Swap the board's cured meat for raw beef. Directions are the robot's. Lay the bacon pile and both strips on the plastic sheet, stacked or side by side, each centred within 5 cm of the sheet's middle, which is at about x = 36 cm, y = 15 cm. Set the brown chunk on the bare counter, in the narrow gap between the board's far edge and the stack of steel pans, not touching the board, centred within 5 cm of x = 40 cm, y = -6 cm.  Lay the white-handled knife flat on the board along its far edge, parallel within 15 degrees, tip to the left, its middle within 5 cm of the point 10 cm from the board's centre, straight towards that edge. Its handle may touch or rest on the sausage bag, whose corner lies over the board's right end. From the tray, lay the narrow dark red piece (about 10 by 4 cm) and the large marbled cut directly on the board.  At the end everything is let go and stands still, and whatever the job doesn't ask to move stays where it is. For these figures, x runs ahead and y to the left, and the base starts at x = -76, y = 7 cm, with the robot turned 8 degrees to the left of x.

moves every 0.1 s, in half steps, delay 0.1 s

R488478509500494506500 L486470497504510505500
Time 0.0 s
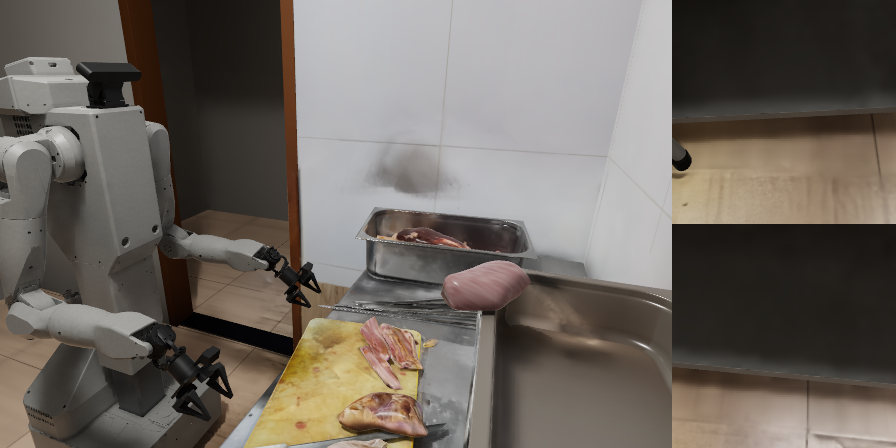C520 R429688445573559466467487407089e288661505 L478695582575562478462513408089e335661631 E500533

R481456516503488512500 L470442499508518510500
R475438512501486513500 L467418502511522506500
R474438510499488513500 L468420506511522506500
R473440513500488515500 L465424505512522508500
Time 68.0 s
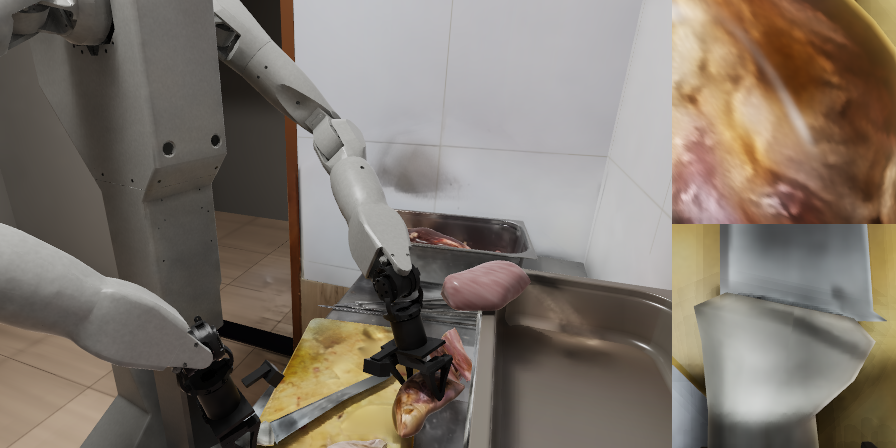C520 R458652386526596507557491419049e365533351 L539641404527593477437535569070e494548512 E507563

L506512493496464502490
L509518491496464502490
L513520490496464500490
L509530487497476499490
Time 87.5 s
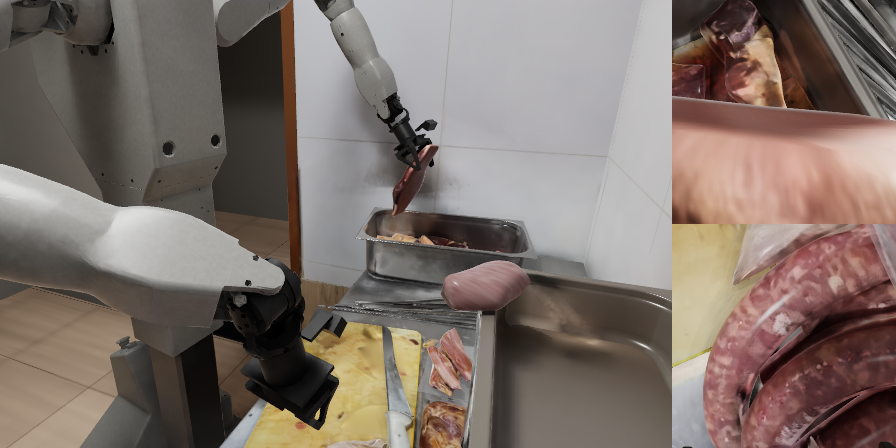C520 R486612363516597520580500440060e375524345 L566572570547576455430501429080e485438609 E507563

L462502445498516501490
L461502448499514503490e494500507
L459500444500516500490e493502508
L457498434500518500490
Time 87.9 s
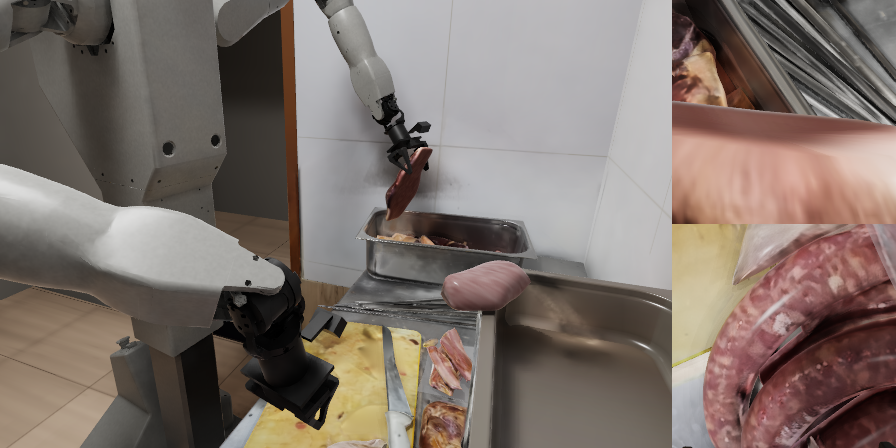C520 R486612363516597520580500440060e375524345 L559572559543575450423501436080e485437609 E507563

L466500450498512501490
L465502452499512503490
L461504448501514502490
L453504436501518502490
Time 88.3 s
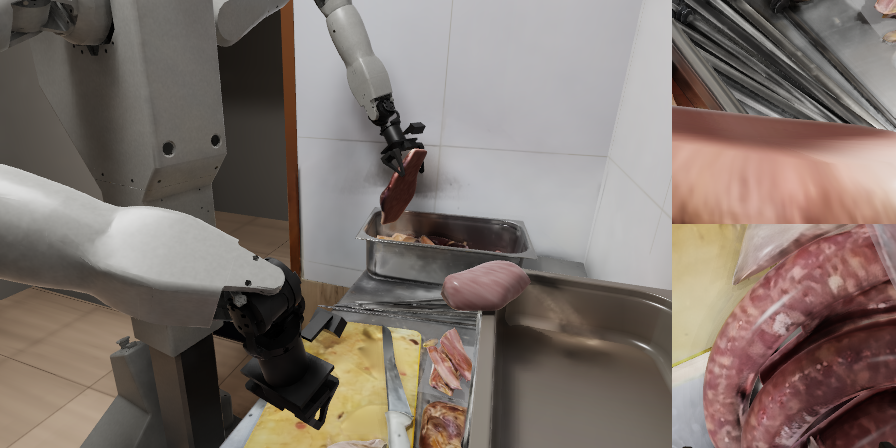C520 R486612363516597520580500440060e375524345 L553572549538575446417501444080e485437609 E507563

L462502449499514503490e495512509
L462506456499512503490e494516511
L463502447500514500490
L454502433498518501490
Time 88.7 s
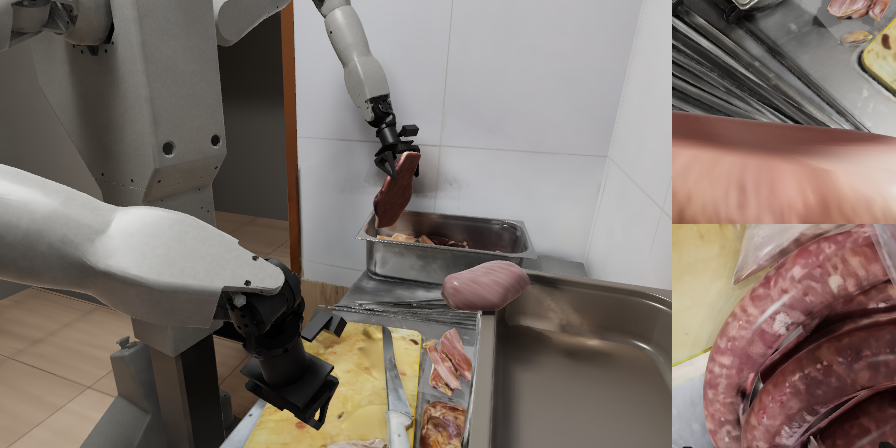C520 R486612363516597520580500440060e375524345 L546572540533575443413502452080e485439610 E507563

L460500446496514502490
L461508452499512503490
L454514448502514504490
L453510436501516502490e499540516
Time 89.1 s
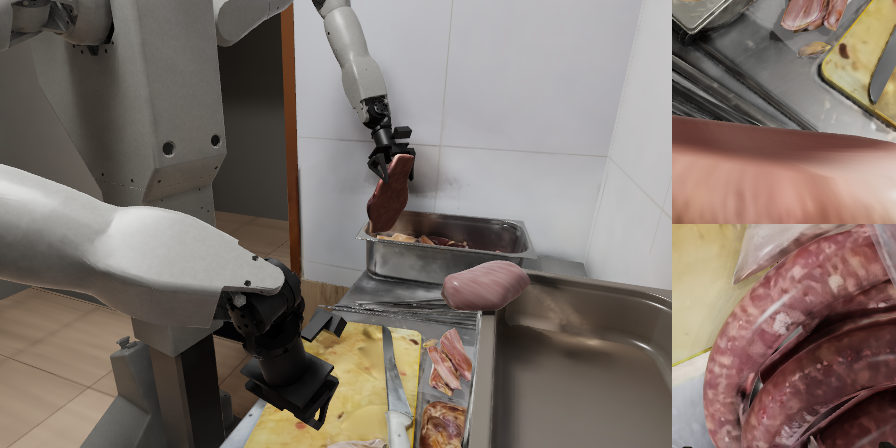C520 R486612363516597520580500440060e375524345 L540573529527575440408501460080e486442610 E507563

L459506448496512502490e494534516
L462510449496512502490
L458516442498516501490
L452516434500518500490
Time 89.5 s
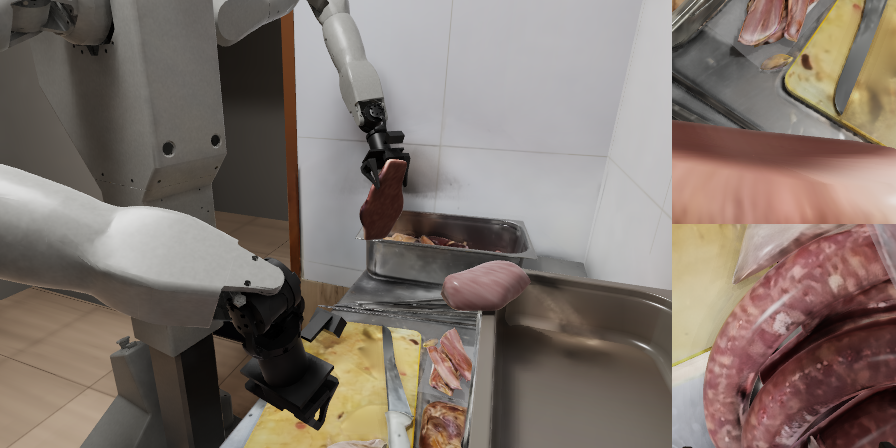C520 R486612363516597520580500440060e375524345 L534574519521575437405501470080e486449612 E507563

L460512450497512503490
L457520454498512505490
L454526448501514502490
L454526433498516501490
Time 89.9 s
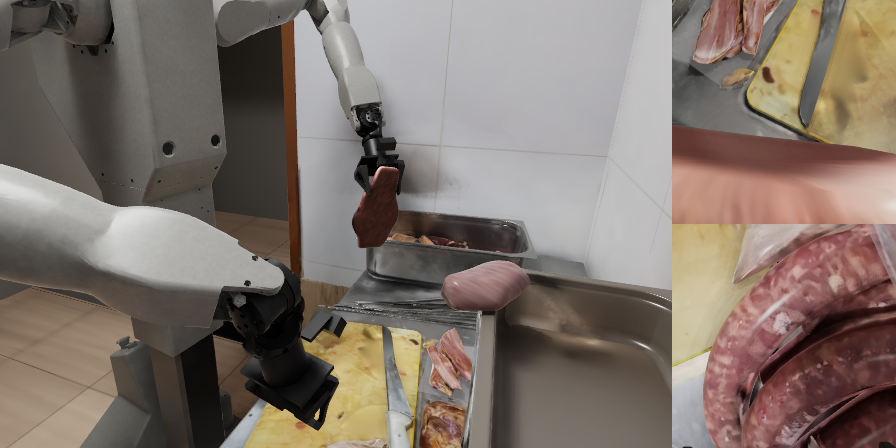C520 R486612363516597520580500440060e375524345 L528578510515576436402502479079e486459614 E507563

L456518447495510504490e485576516
L454522453497510503490
L459522444498514501490
L460520428495516498490
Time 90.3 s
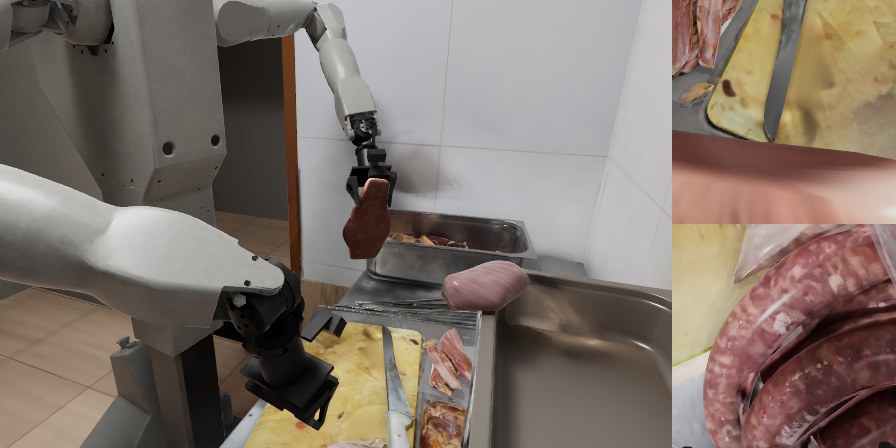C520 R486612363516597520580500440060e375524345 L521583501509576436401501488079e484474616 E507563

L465512443495510502490
L459520448497510503490
L459522444498514501490
L461522430497516499490
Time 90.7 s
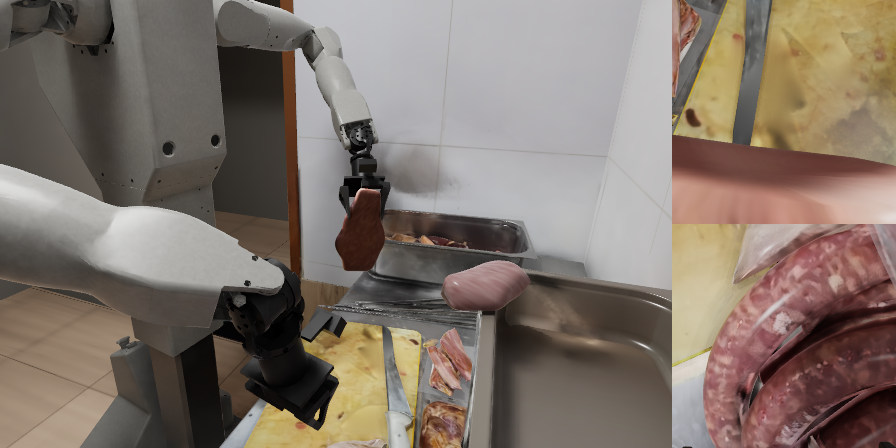C520 R486612363516597520580500440060e375524345 L515588492503576435400501496079e481491616 E507563

L466512441495510502490
L463512442495510502490
L463518442497514499490
L463522433497516499490
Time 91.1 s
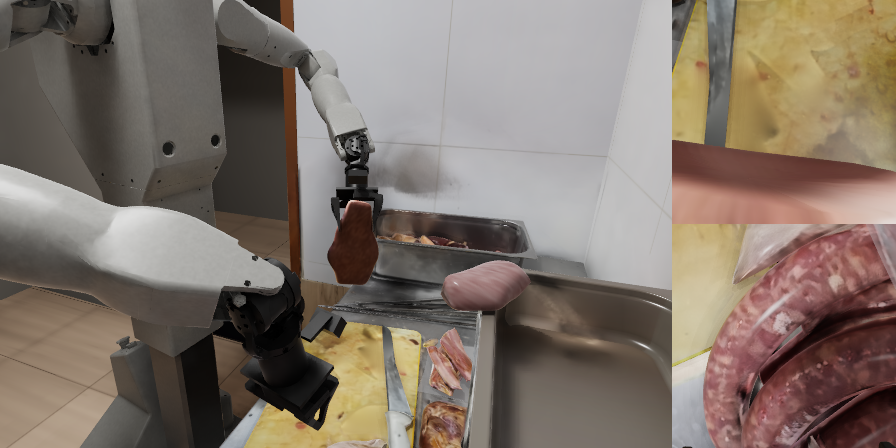C520 R486612363516597520580500440060e375524345 L509593483497576435400501505079e478507612 E507563

L466508441495510502490e500556471
L464506441496510502490e503548468
L469510442497514499490
L469514428497516497490
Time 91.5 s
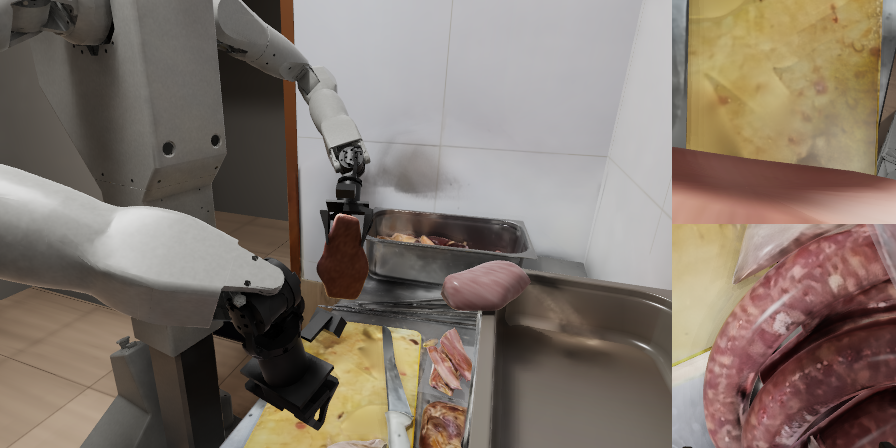C520 R486612363516597520580500440060e375524345 L502598474491576435401500514079e477518607 E507563

L468506440494510501490
L466518450496508502490
L472538453500508500490
L474550448502510499490
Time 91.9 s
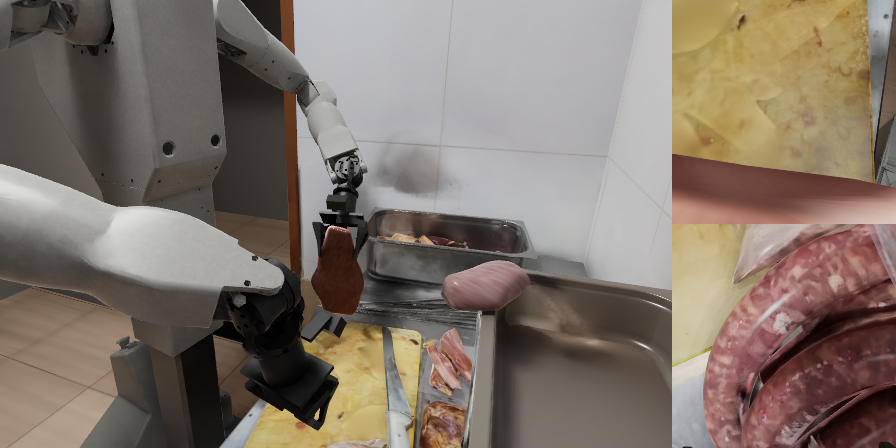C520 R486612363516597520580500440060e375524345 L498604466487576436402500521079e477528600 E507563

L478526457
L478520453501502502490
L485536452506500499490
L485554448510500498490
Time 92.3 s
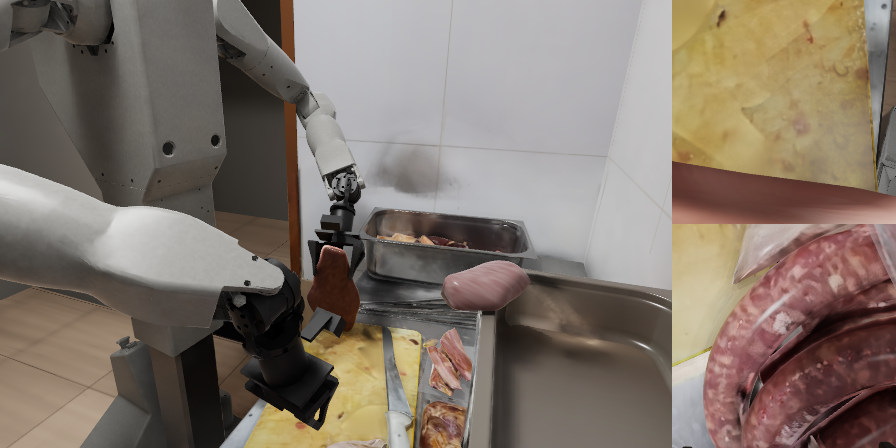C520 R486612363516597520580500440060e375524345 L495612459485577438403499523079e476537593 E507563

L486534456505500496490e504532456
L488536459511500495490e509530452
L492544459519500494490
L493556451523498494490
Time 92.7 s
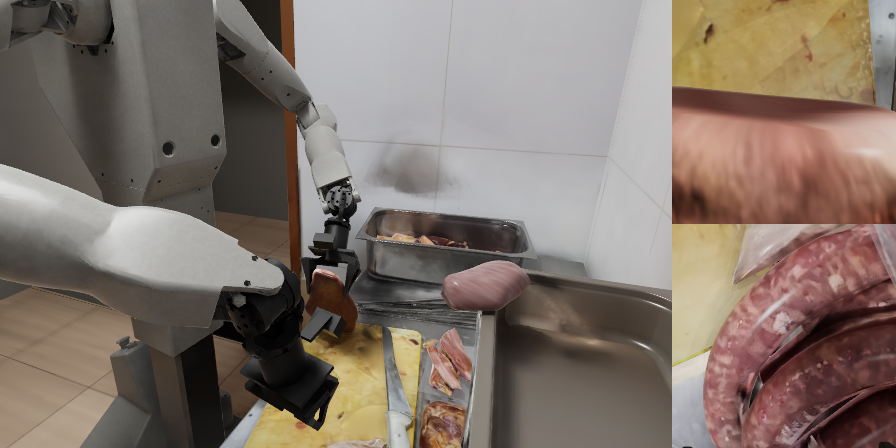C520 R486612363516597520580500440060e375524345 L493618449485580442403499524079e477544583 E507563

L489544461515500493490
L485544463514500496490
L485556467516500497490
L486568460522498496490
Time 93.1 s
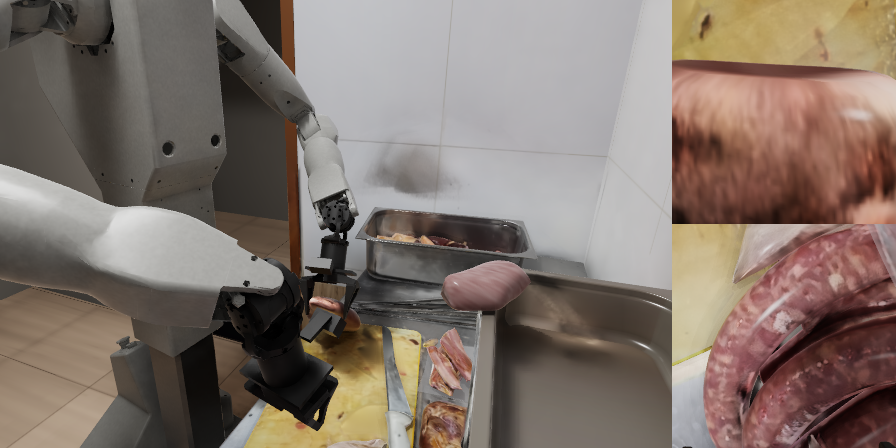C520 R486612363516597520580500440060e375524345 L492628442489587451403501523079e478551572 E507563

L480544465513500499490
L479542468513502499490e506516447
L478554471514502498490e510514440
L489558466516500497490
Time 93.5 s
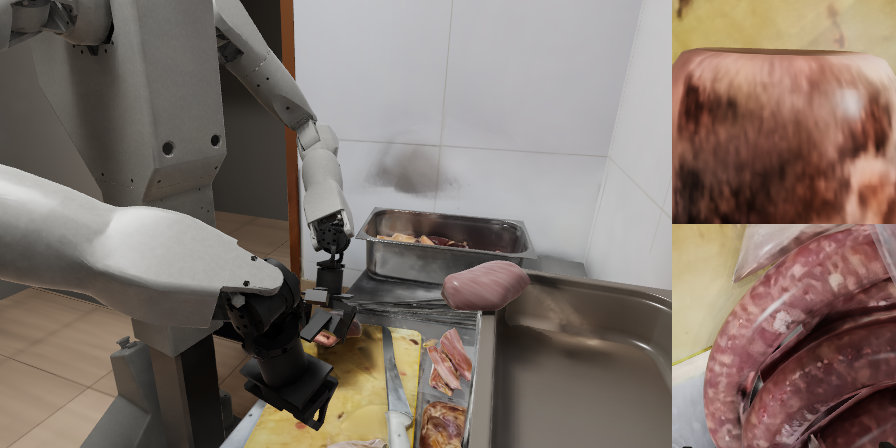C520 R485612363516597520580500440060e375524345 L491640437491592461403501523078e478555561 E507563

L486536469510500498490
L483528477508500498490
L482528480506502499490
L484530483509502500490
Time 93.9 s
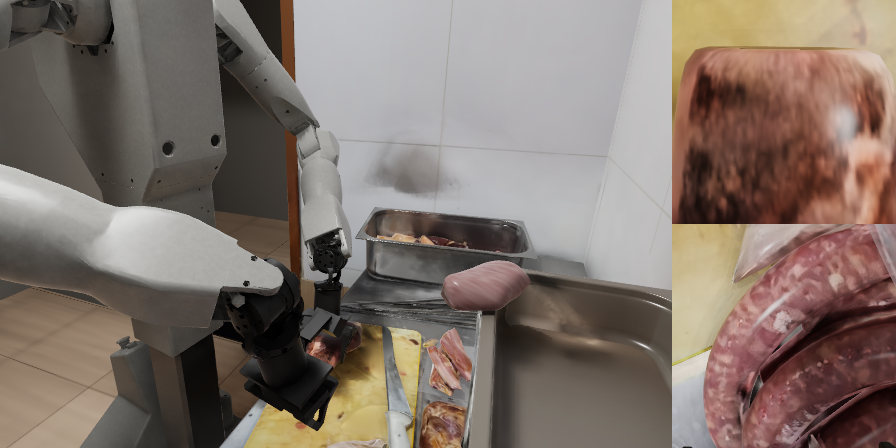C520 R485612363516597520580500440060e375524345 L491648435493594468402500522078e479558553 E507563

L485524483508502498490
L486518484505502497490
L486514489
L486512489504502498490e507498481
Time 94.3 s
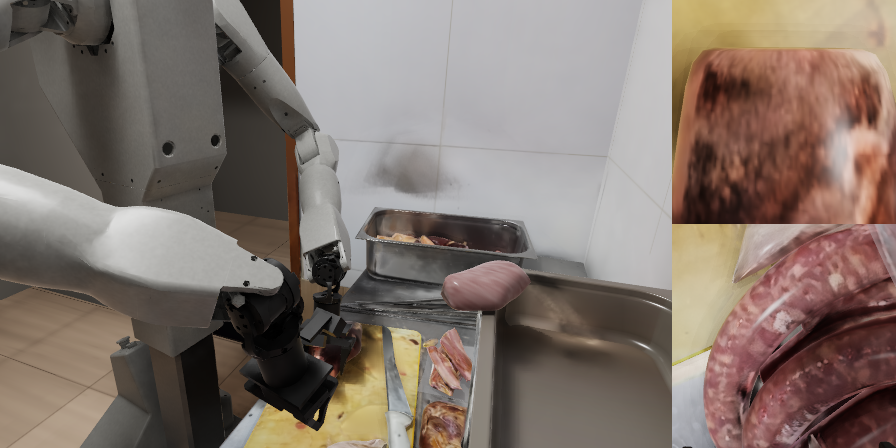C520 R485612363516597520580500440060e375524345 L490653434494596472403500522078e479559548 E507563

L486510489e509496481
L490506487504502500490
L491508489
L491506489
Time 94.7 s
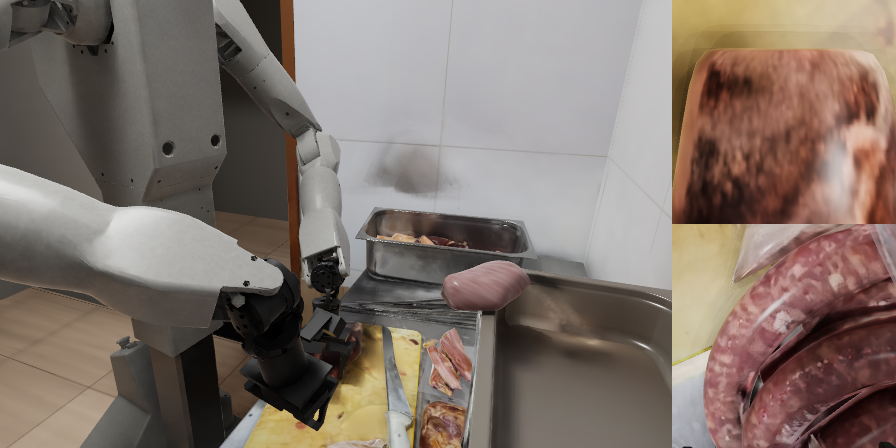C520 R485612363516597520580500440060e375524345 L490656434494597475403500523078e480559546 E507563

L487500491500500500514
L484496490500502500513
L485498491500502500511
L486498493
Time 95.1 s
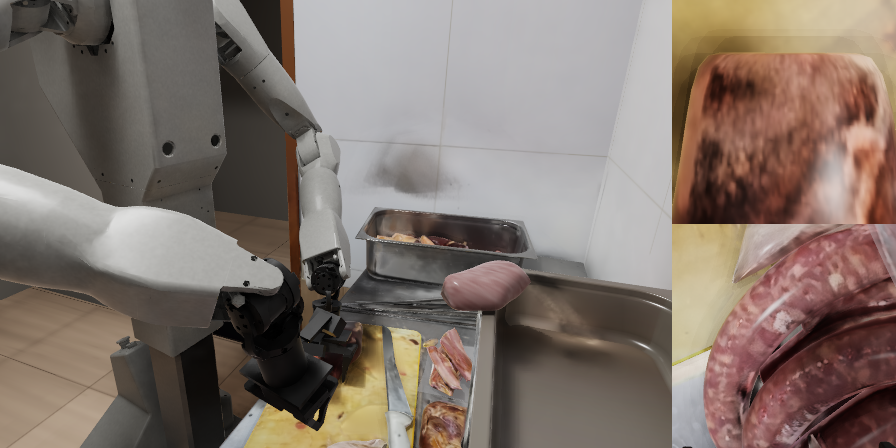C520 R485612363516597520580500440060e375524345 L490656433494597475403500523089e480559545 E507563

L484498494
L488500497
L491500500
hold
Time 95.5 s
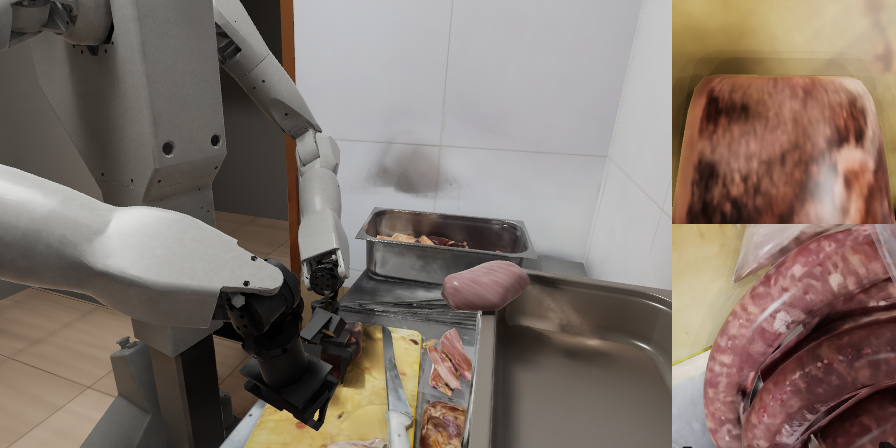C520 R485612363516597520580500440060e375524345 L489656432494596474403500523089e479559544 E507563

hold
hold
hold
L499474507
L501450513
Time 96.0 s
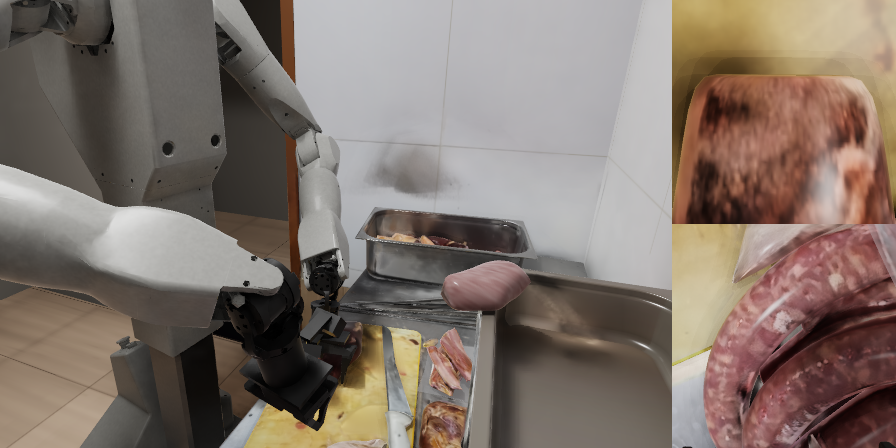C520 R485612363516597520580500440060e375524345 L489655432494597475403500523089e480558546 E507563

L506422522500500500463
L518410534500498500463
L529428548497492499477
L538452559496488500500e520460568
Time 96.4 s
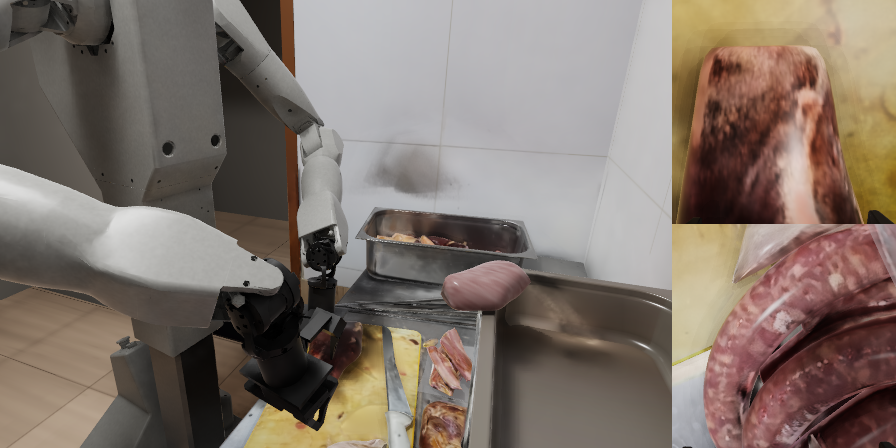C520 R485612363516597520580500440060e375524345 L490639436495596473403501522049e483554554 E507563

L536468569497486499500e515460570
L533480577498486501500
L537480571496484500500
L536482569496482500500
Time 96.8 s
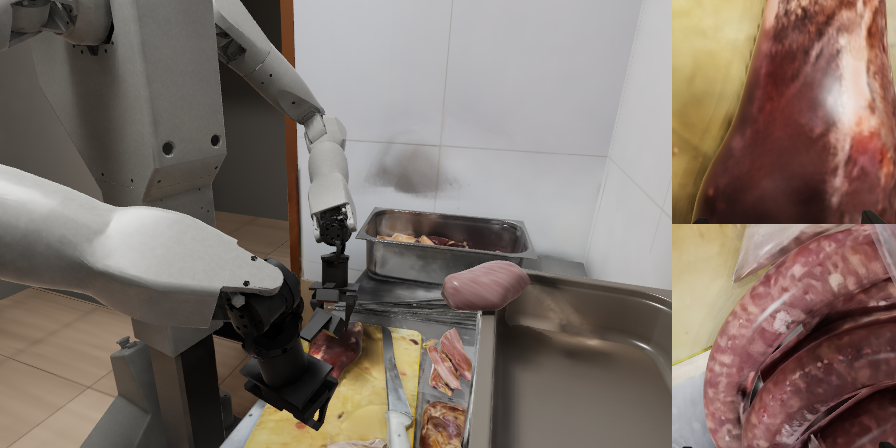C520 R485612363516597520580500440060e375524345 L499634449499595470401503511051e484549567 E507563

L517492547498490501500
L514494549496490502500e508466542
L525486555494486501500e510458550
L539476566496484500500
